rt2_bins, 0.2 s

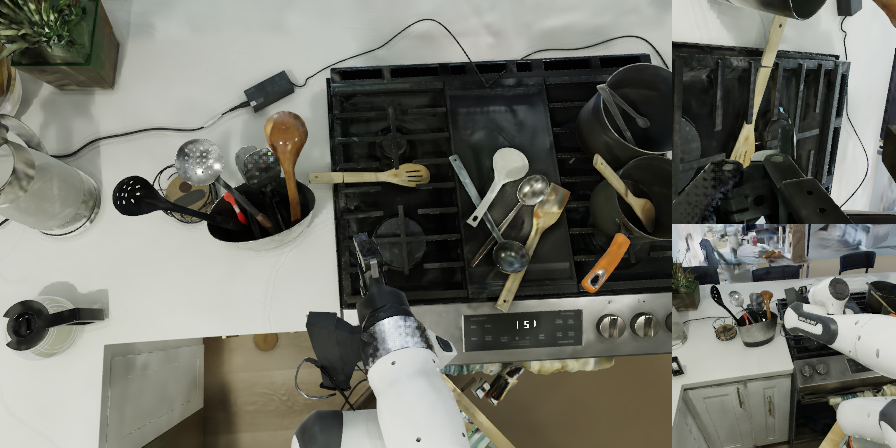R 469 -216 261, 67 -39 -64, 54 -33 77, 48. Camera 422 -114 942, 16 -15 -98, -69 -73 0

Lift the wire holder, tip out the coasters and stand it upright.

0 138 145 124 116 137 132 112
